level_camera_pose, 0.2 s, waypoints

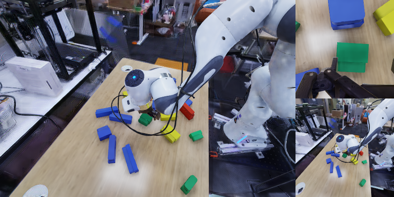R 35 621 472, 20 94 27, 87 -4 -49, 87. Camera 693, 4 72 69, 100 -5 0
R509655368520594527587496451087

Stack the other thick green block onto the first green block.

R504658371521593532585499448087
